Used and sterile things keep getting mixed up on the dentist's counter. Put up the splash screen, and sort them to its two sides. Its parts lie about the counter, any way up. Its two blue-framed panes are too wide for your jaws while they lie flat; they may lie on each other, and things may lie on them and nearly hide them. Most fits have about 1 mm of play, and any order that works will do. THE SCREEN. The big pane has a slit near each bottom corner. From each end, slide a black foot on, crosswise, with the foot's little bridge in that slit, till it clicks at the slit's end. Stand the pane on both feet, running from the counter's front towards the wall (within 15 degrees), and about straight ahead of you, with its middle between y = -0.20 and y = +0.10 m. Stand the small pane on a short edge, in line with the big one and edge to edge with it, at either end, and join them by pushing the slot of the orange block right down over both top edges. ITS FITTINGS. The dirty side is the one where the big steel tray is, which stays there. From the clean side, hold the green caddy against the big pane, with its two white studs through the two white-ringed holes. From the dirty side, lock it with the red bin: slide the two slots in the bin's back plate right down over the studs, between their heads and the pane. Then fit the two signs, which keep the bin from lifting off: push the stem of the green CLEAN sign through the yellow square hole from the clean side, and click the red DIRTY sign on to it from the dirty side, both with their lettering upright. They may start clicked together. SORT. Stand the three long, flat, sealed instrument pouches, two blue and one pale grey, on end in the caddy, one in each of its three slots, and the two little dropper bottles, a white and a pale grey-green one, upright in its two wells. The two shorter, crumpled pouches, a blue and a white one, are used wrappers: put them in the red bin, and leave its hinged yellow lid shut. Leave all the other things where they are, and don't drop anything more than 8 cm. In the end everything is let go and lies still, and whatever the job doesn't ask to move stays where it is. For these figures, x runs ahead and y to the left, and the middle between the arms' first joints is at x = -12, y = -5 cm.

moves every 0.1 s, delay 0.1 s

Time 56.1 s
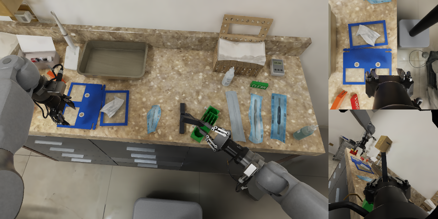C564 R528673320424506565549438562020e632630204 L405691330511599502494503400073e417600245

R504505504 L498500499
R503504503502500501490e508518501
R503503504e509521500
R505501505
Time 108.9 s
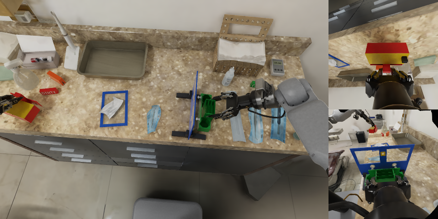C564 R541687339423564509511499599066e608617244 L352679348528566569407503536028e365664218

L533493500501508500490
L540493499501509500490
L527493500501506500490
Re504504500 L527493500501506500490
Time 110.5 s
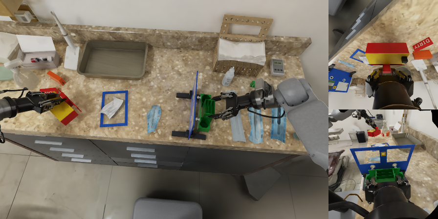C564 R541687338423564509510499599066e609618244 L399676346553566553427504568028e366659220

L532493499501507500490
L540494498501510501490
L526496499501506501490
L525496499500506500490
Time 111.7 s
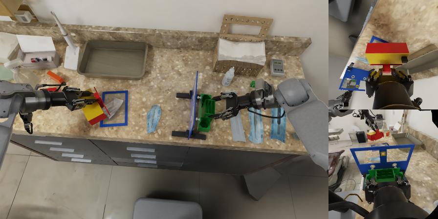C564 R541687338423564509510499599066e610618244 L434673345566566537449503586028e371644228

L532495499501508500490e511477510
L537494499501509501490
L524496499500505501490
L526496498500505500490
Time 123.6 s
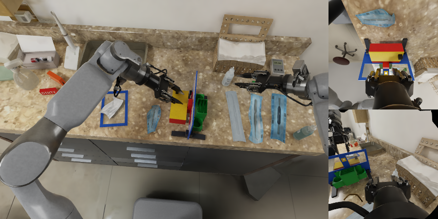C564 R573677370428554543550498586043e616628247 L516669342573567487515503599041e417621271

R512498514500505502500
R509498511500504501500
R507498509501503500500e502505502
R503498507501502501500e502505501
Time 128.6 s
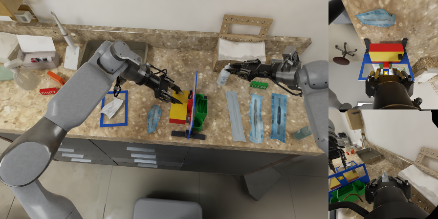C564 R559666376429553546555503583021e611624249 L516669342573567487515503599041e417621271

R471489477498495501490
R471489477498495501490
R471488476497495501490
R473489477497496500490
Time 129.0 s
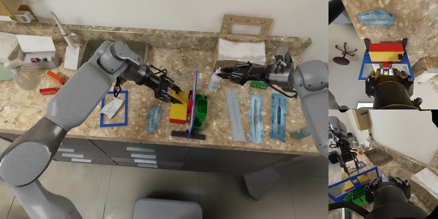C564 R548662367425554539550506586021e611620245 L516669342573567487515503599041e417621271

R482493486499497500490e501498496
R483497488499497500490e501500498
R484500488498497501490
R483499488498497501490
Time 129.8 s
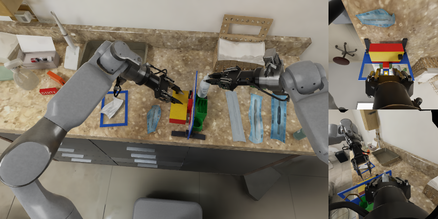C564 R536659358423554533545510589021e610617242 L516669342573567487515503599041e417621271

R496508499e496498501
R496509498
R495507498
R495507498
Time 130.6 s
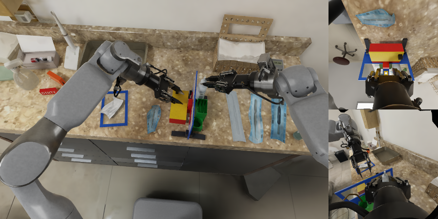C564 R534663357423554533545510589021e610617242 L516669342573567487515503599041e417621271

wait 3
R500503500500499500490
R500506500
R500507501
R500506501
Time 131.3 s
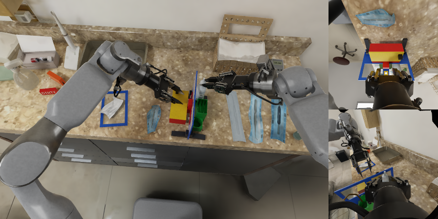C564 R533665357422554532544510589021e610617242 L516669342573567487515503599041e417621271

R500506500
R501505500
R501504501
R500504502
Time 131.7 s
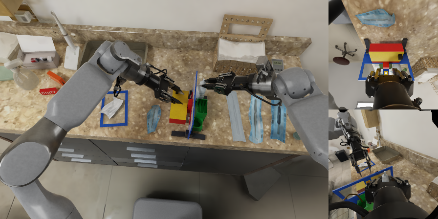C564 R534666357422554532544510589021e610618243 L516669342573567487515503599041e417621271

R500504502
R500504500502500500490
R500505498504500500490
R500505495504500500490
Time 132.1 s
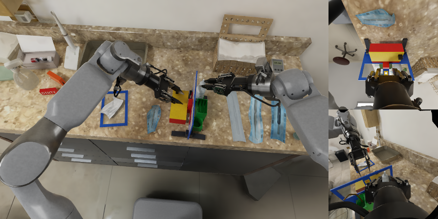C564 R534668358422554533544508589021e611619242 L516669342573567487515503599041e417621271

R499505495504500499490
R499506495504499499490
R499507495504499499490
R500505497
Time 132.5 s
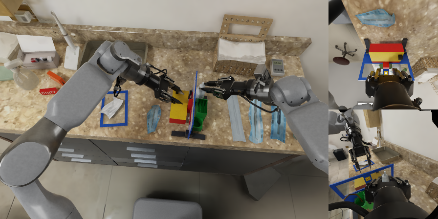C564 R533670356423552536544502590021e614619240 L516669342573567487515503599041e417621271

R499504497502500500490
R499505498
R499507497502500500490
R499507498
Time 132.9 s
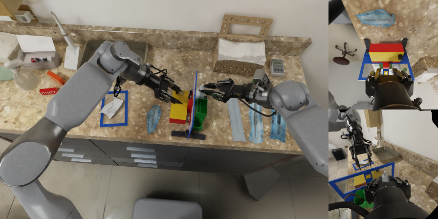C564 R533672355423551538544500590021e615620238 L516669342573567487515503599041e417621271

R500508498
R500507499
R500505500499500500518
R500502500500500500518
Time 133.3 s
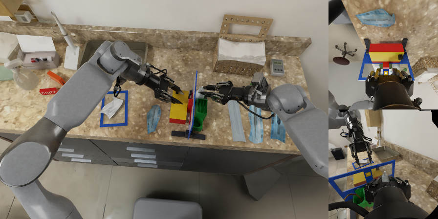C564 R533674355423551538544499590022e616621238 L516669342573567487515503599041e417621271

R500500500500500500515
R500501500500500499505
hold
hold
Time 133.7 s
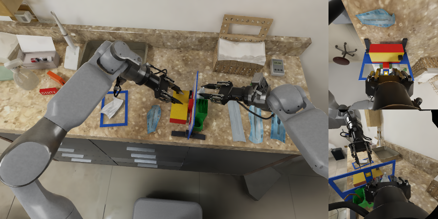C564 R533674355423551538544499590037e616621238 L516669342573567487515503599041e416621270

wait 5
R508495496 L486502495500496499500
R516489492 L473505490501491499500
R521485491 L466505486501489499500
R514491495 L481503487500494500500
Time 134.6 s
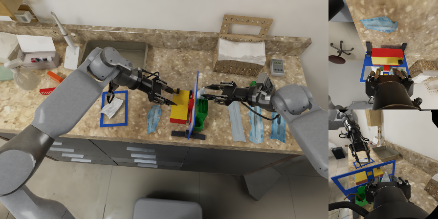C564 R537672352423552538543499590037e618621235 L509670341575566494506502600041e408621265

R515494491500502501500 L481504488500494500500
R519496484 L473505488501491499500
R523494481500503500500 L465505486501489499500
R513497487 L481504489501494500500
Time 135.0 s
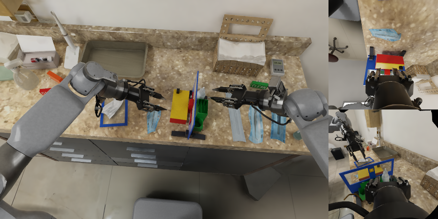C564 R543670349424551539545499589037e621622229 L500672337576565502496501600041e397622255

R513498484500502500500 L481503490501494499500
R519502477499504500500 L472505492501491499500
R524500473499505500500 L464506491501489499500
R511499482 L481503493501494500500
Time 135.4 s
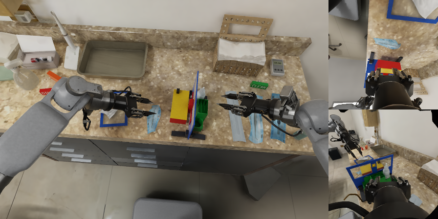C564 R552670340427553543550499586037e627625218 L487674333575564514481500598041e385627243

R512499484500502500500e512516480 L481502494501493499508
R521501479499504500500e516522472 L472504495501490499508
R526500476499505501500 L464505494501488499505e479520466
R513499485 L480502496501494499500e491507479
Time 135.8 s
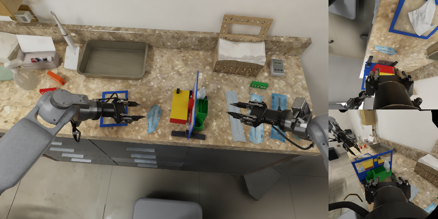C564 R559670332430554546555500584037e632632207 L476676331573563525469500595048e377634233

R513499486500503500500 L480502497501494499505
R523501481499505499500 L471505498500490499505
R527499479500505500500e506518470 L465505498501487499500
R514498488e498498480 L480502498501493499500
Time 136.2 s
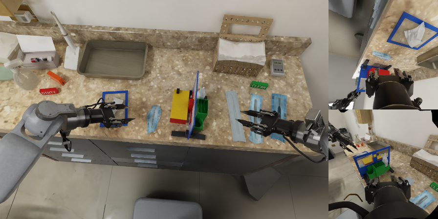C564 R568671325433555550560500580037e636640197 L465678330570563534456499590053e371642224

R517499489500503500500 L481501498501494499506e493516483
R525501484499505499500 L471504500501490499506e491527479
R529500483499506500500e495498471 L464505501502488499505
R516499489500503500500e489480479 L480501499502493499500
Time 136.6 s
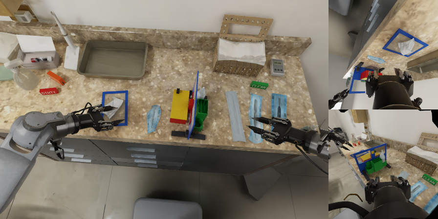C564 R577671319437556553564500576037e636643188 L454681330565562544445499583058e367653216

R520500490499504499500 L482499500502493498506
R526502487499505499500 L471503502501490499506e502487471
R532501486499506499500e483477475 L462505503501487499500
R520500491500504500500e484475484 L467504502501489500500e509457464
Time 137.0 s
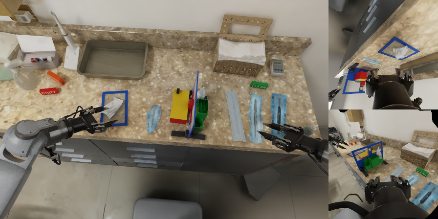C564 R585672315440558556569501573037e633638180 L448681330563560550438499579064e365660211

R523501493499505499500 L466504502501489499506e513454466
R529502491499506499500 L463508502500488500506
R535500489499507499500 L461510503500487500500
R522499494500504499500e489487492 L477505502500492500500e510478486
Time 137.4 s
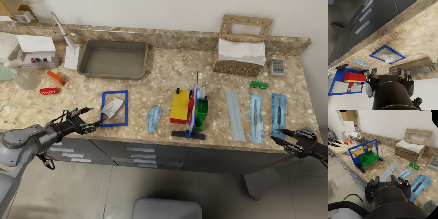C564 R597672310446559560574501567037e626630173 L432683332553558562425498566070e370644197

R522499496500504499500e490486495 L477504502500493499506e511477489
R530502493499506499500 L469507505500490499506
R537502492499507499500 L461510506500487500500
R523499496499504499500 L476504504501492500500
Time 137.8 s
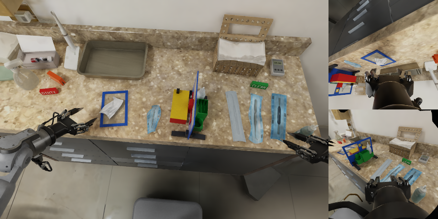C564 R606673307450561562578500562037e623626170 L423685333547557567418499557075e373638193

R523499499499504499500 L477502504501492499505
R530500498499506499500 L470504506501489499505
R538501498499508499500 L463506507501488499500e505490496
R523500499500504500500e496493501 L477503505500493499500e504492498
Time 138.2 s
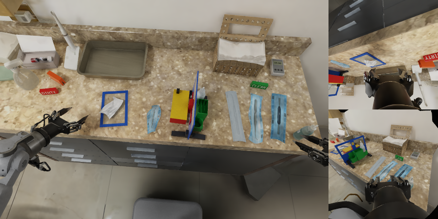C564 R619673306457562565583500555037e621625169 L410687336536555575410499544080e374636190

R523500502500504500500e498493505 L475505506500492500500
R530501505499506499500 L469505509501489500500
R537501506499507498500 L464507510501488499500
R523501504499504499500 L478503507500493499500
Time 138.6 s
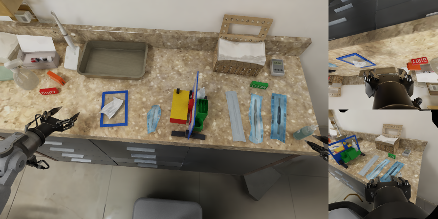C564 R628673306461563567587500550037e621623170 L401689338527555579406499533080e375634190

R522500507499504500500 L478504508500493499507
R529501511499505500500 L470504513501490499507
R536502513499507499500 L464506515501488499505
R522500508500504499500 L479504509501493499500e499498507
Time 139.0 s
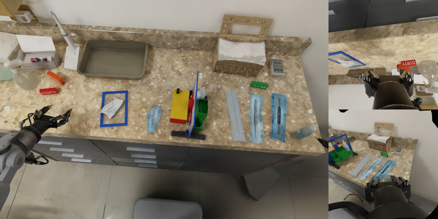C564 R641674309468565569590499543037e623623174 L389691343516554583402500519086e374636192

R508499503 L480502510501493499500e499499509
Re497494503 L472504515500490500500
Re496493503 L469505517501490500500
L481503511501494499500
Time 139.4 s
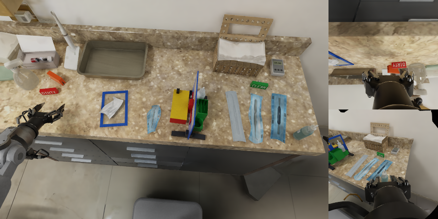C564 R644674310470565569591499541037e623622177 L379693348506553585400501507087e372638196

L483502509500494499500
L483501510500494499500
L484501510501495499500
L486501508501496500500
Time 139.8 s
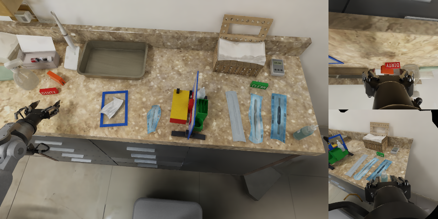C564 R645674310470565569591499541037e623622177 L373694352500552585400502499087e370642199

L488501506500496500500
L491500505500497500500
L492500504501497500500
L492501504e500499504
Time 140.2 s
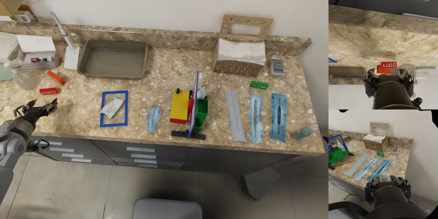C564 R645674310470565569591499541037e623622177 L369695355496552585400502494087e369644202

L492501504500498499500
Re497495501 L491500504500497499500
Re497495501 L494499502
hold
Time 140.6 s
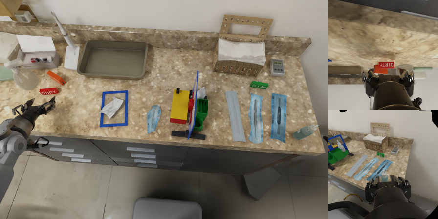C564 R645674310470565570591499541038e622621177 L367695356494552585400503491087e369645203

hold
hold
R496507507 L497505509
R493513513 L495509517
R489515514500500501500 L496511518
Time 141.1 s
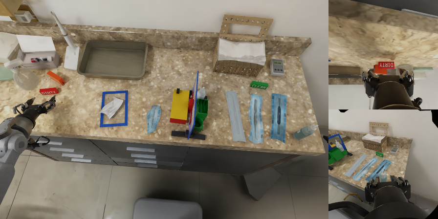C564 R645676312471565570592498540038e622621178 L366697358494552585400503491087e368648205

R491513512 L496507515
R493509509 L497504511
R494508507 L497503509
R495506506 L497503508
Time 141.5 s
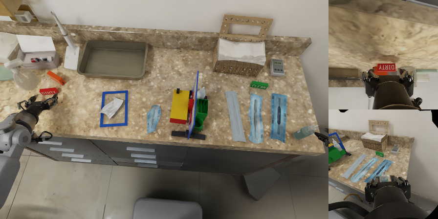C564 R643680316471565570592498540038e624622181 L365700364494552585400503491087e366658210

R495506506 L498503507
R495506506 L498503507
R495506505 L498503507
R495506505 L498503507
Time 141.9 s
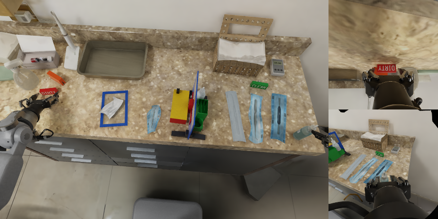C564 R642682318471565570592498540038e625623182 L365701366493552585400502491087e365666213

R496504504 L498500504
R497502502500500501463 L498496502501499500460
R498501501500500500463 L498496501501499501460e500506501
R498501500500500500475 L500497501500500500460
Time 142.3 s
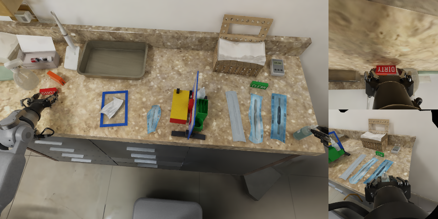C564 R641683320470565570592499540024e626624183 L364702368493552585401502490075e365672214

R498501500500500500480 L501500500500500500460
R498501500500500500480 L500499501501500500460e500497499
R499501500500500500480 L499500499500500500460
hold
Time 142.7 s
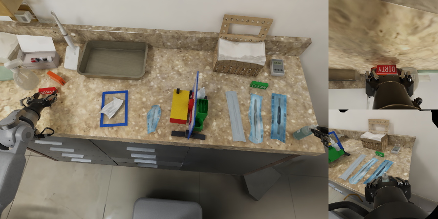C564 R641683320471565570592499540021e626624183 L364702368492551586401502490072e365673215

hold
hold
hold
R499485500 L501485500
